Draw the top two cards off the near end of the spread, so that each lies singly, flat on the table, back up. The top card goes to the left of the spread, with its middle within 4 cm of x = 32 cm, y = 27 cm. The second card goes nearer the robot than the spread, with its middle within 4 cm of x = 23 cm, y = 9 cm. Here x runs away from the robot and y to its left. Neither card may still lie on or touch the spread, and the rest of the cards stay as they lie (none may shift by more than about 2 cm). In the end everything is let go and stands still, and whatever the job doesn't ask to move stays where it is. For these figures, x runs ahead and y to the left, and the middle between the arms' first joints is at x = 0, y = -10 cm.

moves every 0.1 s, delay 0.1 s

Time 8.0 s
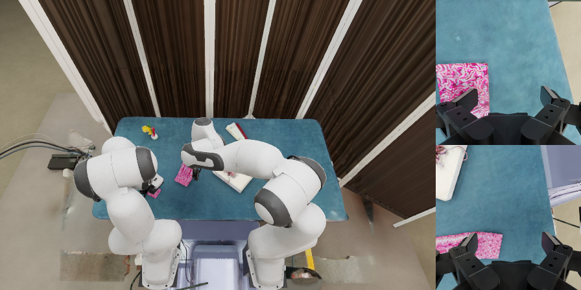C556 R482768387493598480474478406085e553648319 L410811368487595471462468413085e433651329

R462537506496504500500 L469510499
R463538507496504500500 L473510499
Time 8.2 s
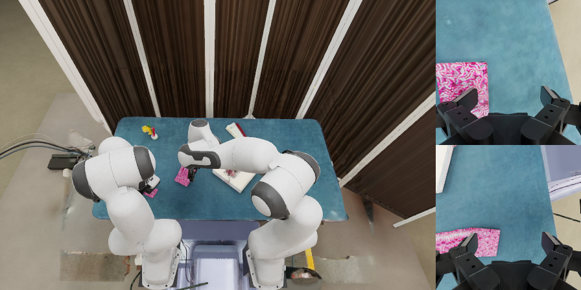C556 R477772387491597478472476407085e551650324 L406810368487595471462469413085e432651330

R463539507496504500500 L481501499
R464540507496504500500 L487493499
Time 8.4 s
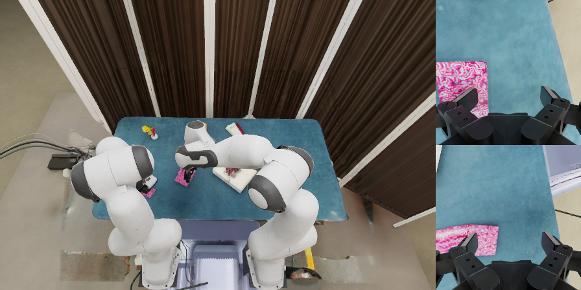C556 R472776387490597476470474408085e549652330 L402810368487595471462469413085e431651330

R466539507497504500500 L491478499
R469538507497504500500 L492464498
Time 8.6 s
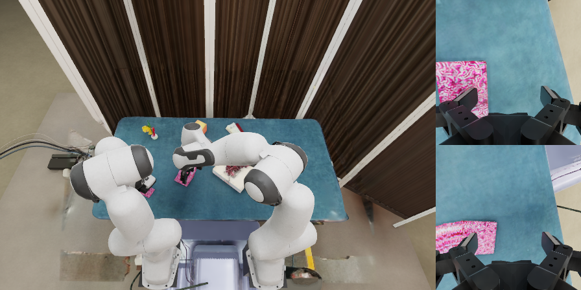C556 R467781387489596474468472409085e547655335 L401810368487595471461468413085e431651329

R475533506498503499500 L494460498
R478531507498503499500 L493454500
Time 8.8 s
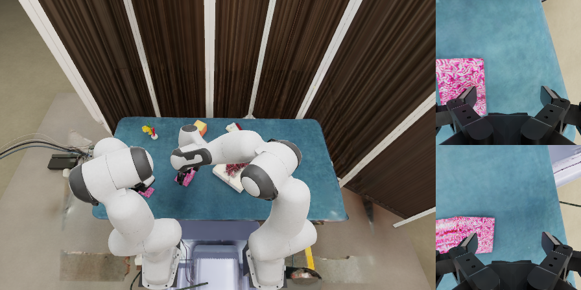C556 R463785387488596473467470410085e545658340 L400806368486594470461467414085e431650326

R480528507499503499500 L493455501
R482526507 L493459500
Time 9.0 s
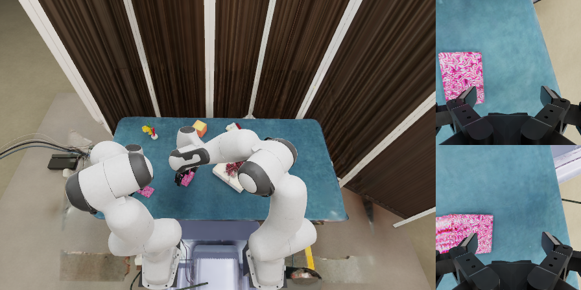C556 R460789387488595472466469411085e543660343 L399800369485594470461467414085e433648319

R484524507500502499500 L494465500500497498500
R489519506 L497477499500497497500
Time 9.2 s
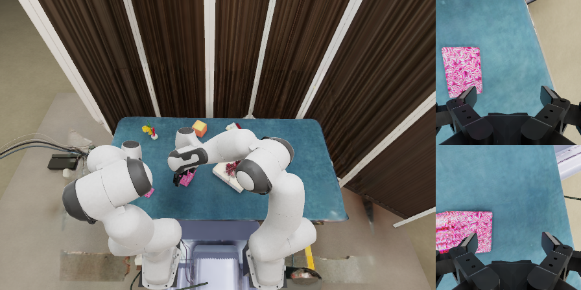C556 R458791387487595471465469412085e542662345 L397794369484594471461467414085e434647313

R489519506 L497483499499497497500
R490518506500502499500 L497487499499497497500
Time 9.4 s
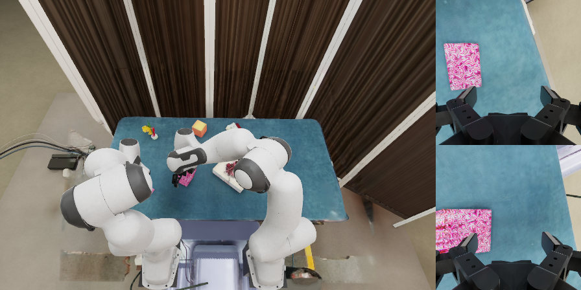C556 R457793387487595471464468412085e540664347 L396790370483594471461467414085e434646309

R490519506 L496488499499497497500
R490519505 L496488500499497497500
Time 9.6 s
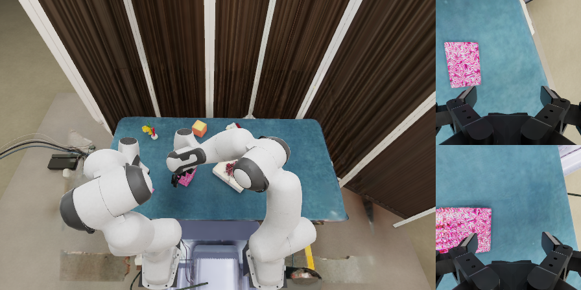C556 R456794387487595470464468413085e540665348 L396788370483594471461467414085e435646308

R490518505 L497488500499497496500
R491518505 L497488499499497496500
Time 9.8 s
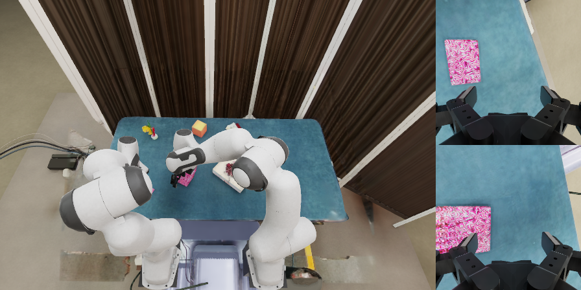C556 R455796387486594470463467413085e539666349 L395787371483594471461467414085e435646307

R491517505500501499500 L497488499499497496500
R491517505 L497488499499497497500
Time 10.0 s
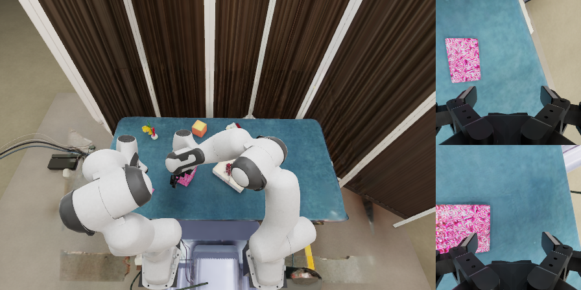C556 R454797387486594470463467413085e538666350 L394786371483594471461467414085e435646307

R493515506 L499491498499497497500
R495513506 L500493498499497497500
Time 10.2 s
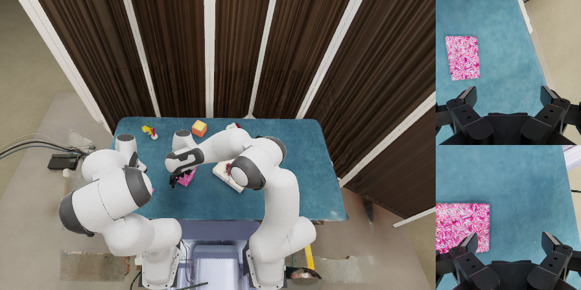C556 R453798387486594469463466413085e538667351 L394784371483594471461467414085e435646306

R496511505 L502495497499497496500
R497510505 L502497497499497496500
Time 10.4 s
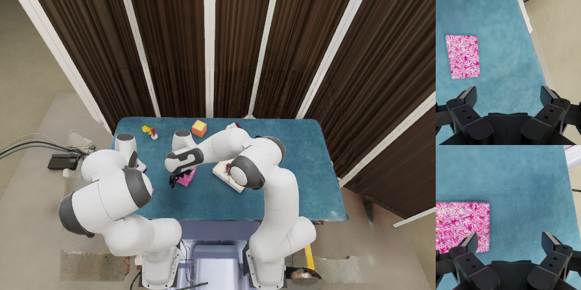C556 R452799387486594469463466414085e538668351 L393784371483594471461467414085e435646306

R497509504 L502497497499497496500
R497509504 L502497497499497497500
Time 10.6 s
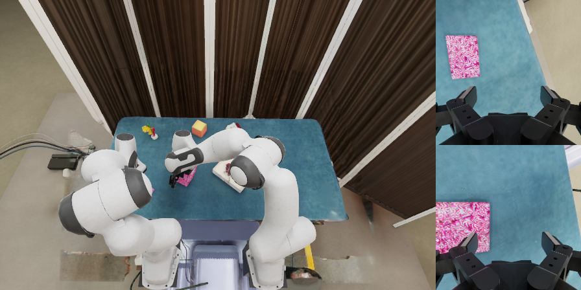C556 R452799388486594469463466414085e537668351 L394784371484594471461467414085e435646306

R497508503 L501497498500498498500
R498506502 L501498499
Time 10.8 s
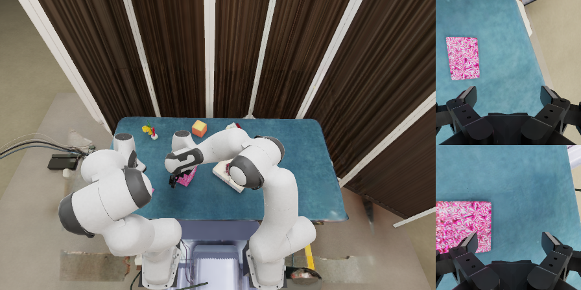C556 R452800388487594470463467413085e537669352 L394783371486594470462467414085e435646306

R499504502 L502499499
L502499499
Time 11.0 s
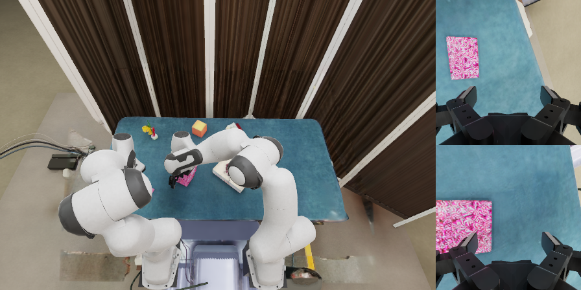C556 R452801388487594470462467413085e536669352 L393783371486595470462467413085e435646305

hold
R501498500
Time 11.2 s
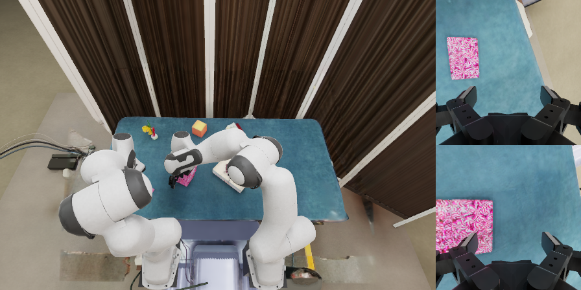C556 R452801389487594470462467413085e536670352 L394783371486595470462467413085e435646305

R501498499
R501498499
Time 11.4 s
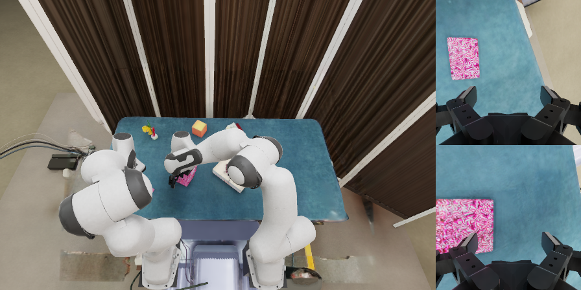C556 R451801389487595470462467413085e536670353 L394783371486595470462467414085e435646305

R501498499
R501498499
R501498499
R501498499
R501498499
R501498499
R501498499
R501498499
R501498499
R501498499
R501498499
R501498499
R502499499
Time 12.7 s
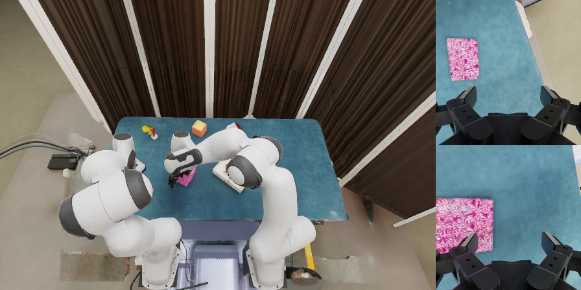C556 R451801389487595470462467413085e536670352 L394783370487595470462467413085e435646305

R502500498
R502500498
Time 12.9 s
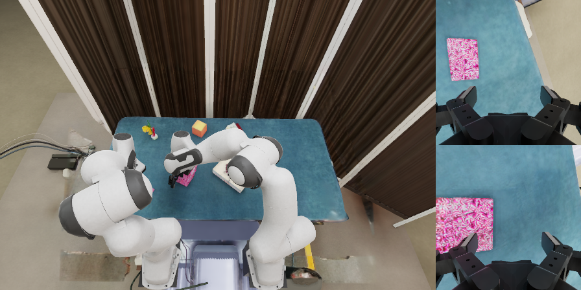C556 R451801389487595470462468413085e536670352 L394783370487595470462467413085e435646305

R502500498
R502508498500503500500
R502516498500506500500
R501522499500505500500
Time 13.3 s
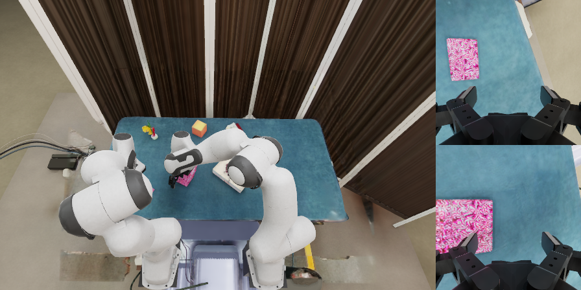C556 R452801388487595470461467414085e536670352 L394783370487595470462467413085e435646305

R499526501500504500500
R497528503
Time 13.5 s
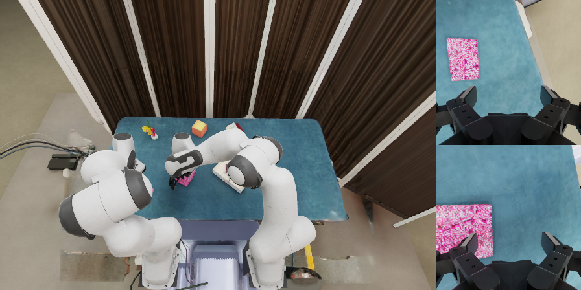C556 R453803388487595470459468415085e536670352 L394783370487595470462467413085e435646305

R495529505
R493524499
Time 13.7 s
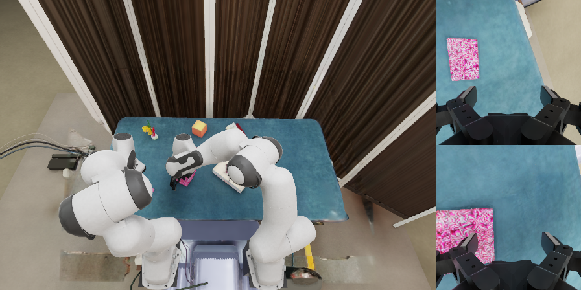C556 R453805387487595470458468415085e536671353 L394783371486595470462468413085e435646305

R492519492
R491516483
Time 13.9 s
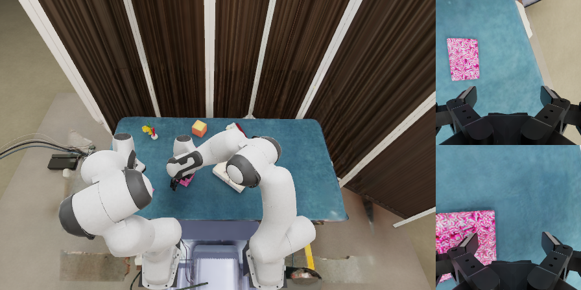C556 R453807387487595470458467415085e535672354 L394783371486595471462468413085e435646305

R491515474
R492515467
